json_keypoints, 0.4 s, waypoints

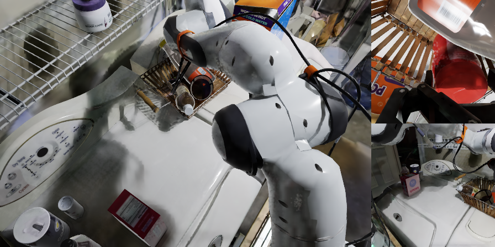R 604 -501 140, 13 -32 -94, 88 48 -4, 71. Camera 175 163 790, 34 -46 -82, -79 -61 1
{"arm": {"points": [588.5, -463.5, 252.7, 564.6, -523.0, 141.6, 643.9, -479.5, 138.1]}}

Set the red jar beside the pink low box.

{"arm": {"points": [590.3, -466.3, 251.2, 587.2, -516.4, 140.0, 625.7, -495.9, 138.3]}}
